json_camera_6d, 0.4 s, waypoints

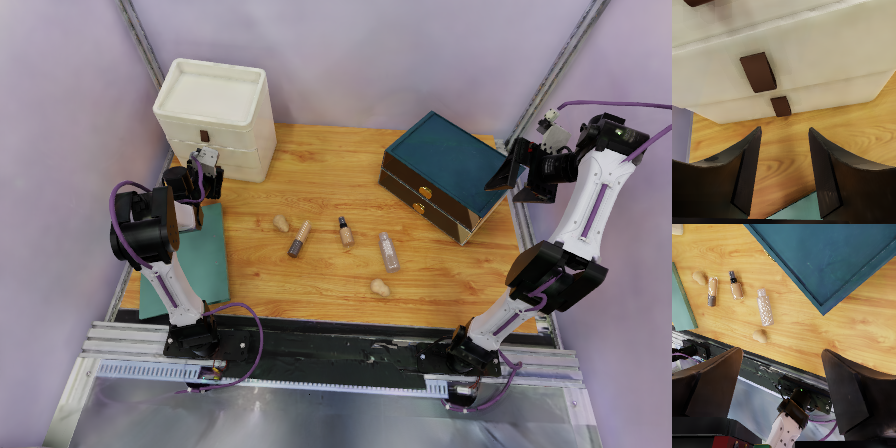R 375 -76 807, -44 -2 90, 87 24 44, 85. L -365 -144 1080, 16 -66 73, 94 33 10, 46. Camera 949, 3 -51 -86
{"right": {"position": [0.375, -0.076, 0.807], "rotation": [0.229, -0.969, 0.090, 0.866, 0.245, 0.435], "gripper": 0.085}, "left": {"position": [-0.365, -0.144, 1.080], "rotation": [0.304, -0.672, -0.675, 0.940, 0.327, 0.098], "gripper": 0.046}}

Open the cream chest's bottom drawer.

{"right": {"position": [0.375, -0.076, 0.808], "rotation": [0.229, -0.969, 0.091, 0.866, 0.246, 0.436], "gripper": 0.085}, "left": {"position": [-0.371, -0.157, 1.128], "rotation": [0.049, -0.662, -0.748, 0.989, 0.137, -0.057], "gripper": 0.046}}
